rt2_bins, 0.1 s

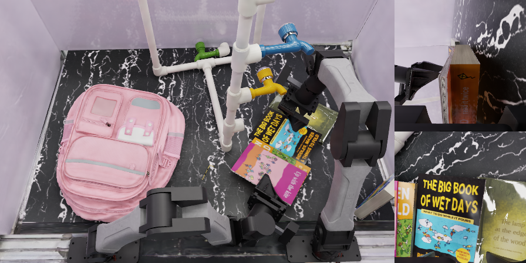R 375 -288 75, -1 30 -95, 87 -47 -16, 74. L 191 -159 40, 81 -56 -19, -15 11 -98, 30. Camera -175 17 953, 51 2 -86, 0 -100 -3

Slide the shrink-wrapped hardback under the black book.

0 132 124 127 121 127 109 0 128 128 128 128 128 128 255
